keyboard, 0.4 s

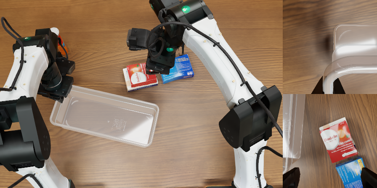R 26 733 354, -36 93 -1, 13 6 99, 74. L -260 835 276, -4 98 -19, 97 -1 -23, 9. Camera 923, 0 94 33, 100 0 0

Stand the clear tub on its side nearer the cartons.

R> d9 f14 s39 k7 e15 l3 x4 L> x9
